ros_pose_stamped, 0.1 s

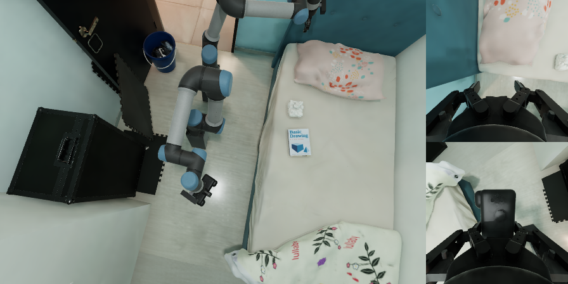R 163 -690 737, 18 -11 -98, -91 35 -21, 73. L 610 511 782, 17 4 -98, 9 -100 -3, 85. Camera 221 -673 1881, -5 23 -97, 98 21 0
right_pose: {position: {x: 0.1628, y: -0.6900, z: 0.7375}, orientation: {x: -0.561, y: 0.821, z: -0.095, w: 0.045}}
right_gripper: {position: 0.0731}
left_pose: {position: {x: 0.6098, y: 0.5108, z: 0.7823}, orientation: {x: -0.995, y: -0.044, z: -0.086, w: 0.018}}
left_gripper: {position: 0.0848}

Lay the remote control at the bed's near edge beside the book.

right_pose: {position: {x: 0.2851, y: -0.7155, z: 0.7104}, orientation: {x: -0.632, y: 0.771, z: -0.073, w: 0.040}}
right_gripper: {position: 0.0330}
left_pose: {position: {x: 0.6100, y: 0.5109, z: 0.7823}, orientation: {x: -0.995, y: -0.044, z: -0.086, w: 0.018}}
left_gripper: {position: 0.0849}
